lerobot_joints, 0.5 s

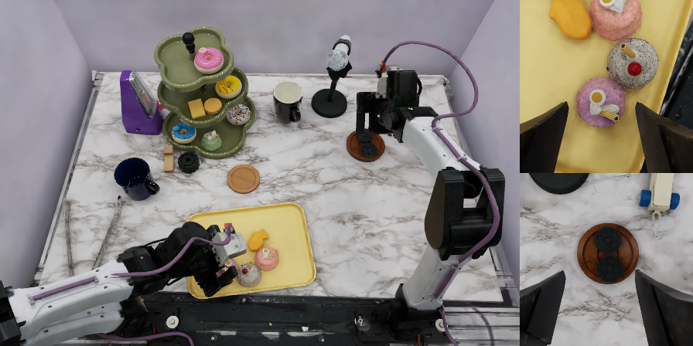R joints 3 103 80 -21 1 0, 477 -276 131, 71 4 -71, 5 -100 0, 74. L joints -55 49 16 -10 7 7, 124 102 39, 31 -66 -68, -91 -42 0, 72. Camera -165 16 955, 51 0 -86, 1 -100 0
{"right_j1.pos": 3.4, "right_j2.pos": 103.4, "right_j3.pos": 79.5, "right_j4.pos": -20.7, "right_j5.pos": 0.8, "right_j6.pos": -0.4, "right_grip.pos": 87, "left_j1.pos": -54.9, "left_j2.pos": 48.6, "left_j3.pos": 15.5, "left_j4.pos": -9.7, "left_j5.pos": 7.5, "left_j6.pos": 6.9, "left_grip.pos": 84}

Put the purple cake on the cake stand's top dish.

{"right_j1.pos": 3.4, "right_j2.pos": 103.4, "right_j3.pos": 79.5, "right_j4.pos": -20.7, "right_j5.pos": 0.8, "right_j6.pos": -0.4, "right_grip.pos": 87, "left_j1.pos": -54.9, "left_j2.pos": 51.3, "left_j3.pos": 13.1, "left_j4.pos": -3.3, "left_j5.pos": 7.2, "left_j6.pos": 7.0, "left_grip.pos": 85}
